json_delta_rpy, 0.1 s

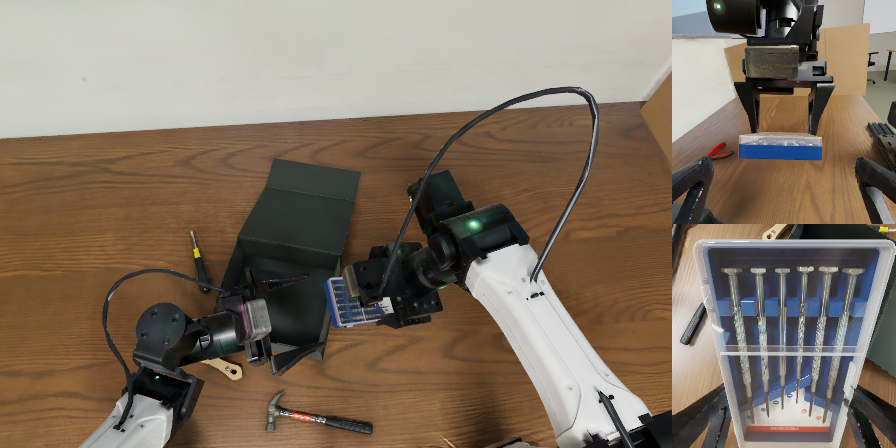R 259 -91 204, -1 52 -85, 98 19 11, 70. L 233 11 242, 19 -98 0, -98 -19 -10, 91. Camera 42 -17 870, 46 -3 -89, -7 -100 0

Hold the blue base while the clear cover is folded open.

{"right": {"grip": 0.65}, "left": {"position": {"x": 3.3, "y": -6.1, "z": -3.5}, "rotation": {"roll": 0.2, "pitch": 0.2, "yaw": -0.3}}}
